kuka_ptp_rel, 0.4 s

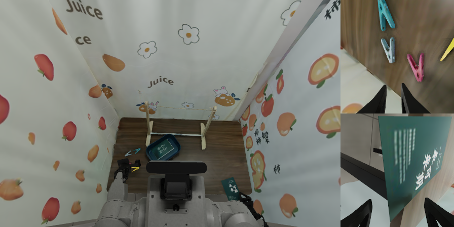R joints 59 1 -38 113 84 44 4, 113 -449 3, 73 15 -67, 65 15 75, 63. L joints -40 15 9 -133 -74 19 58, 317 336 93, 56 15 -82, -79 -22 -58, 18. Camera 45 13 1304, 47 2 -88, 2 -100 -1

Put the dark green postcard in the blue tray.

R: PTP_REL {A1 -0.49, A2 -0.29, A3 0.67, A4 -6.10, A5 5.71, A6 -0.49, A7 -22.02}
R: GRIP(64.0)
L: GRIP(19.1)
